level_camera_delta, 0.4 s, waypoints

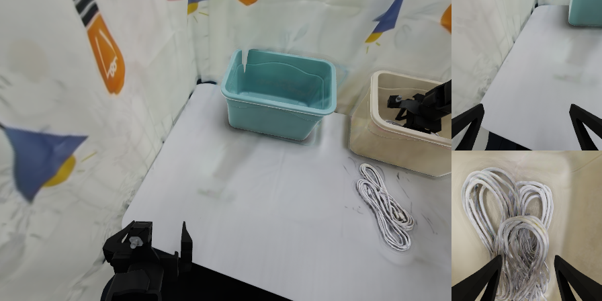R 539 499 376, -4 98 19, 32 -16 93, 59. L -139 437 71, -7 53 85, 99 12 1, 99. Base. Camera 557, 0 86 50, 100 0 0

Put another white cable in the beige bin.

R500434495496501499502 L500500500500500500500 B500500500
